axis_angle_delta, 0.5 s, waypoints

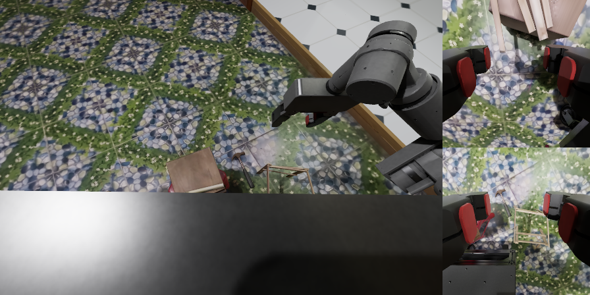R 560 -263 302, 28 0 -96, 0 -100 0, 106. L 75 651 -3, 4 3 -100, 39 -92 -1, 106. Base. Camera 137 -2 957, 43 0 -90, 1 -100 1

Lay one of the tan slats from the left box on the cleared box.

right position: 0.0 0.0 0.0; gripper: 10.6
left position: -2.7 4.2 -5.3; rotation: -0.04 0.01 1.00 6.4; gripper: 10.6
base: 0.0 0.0 0.0
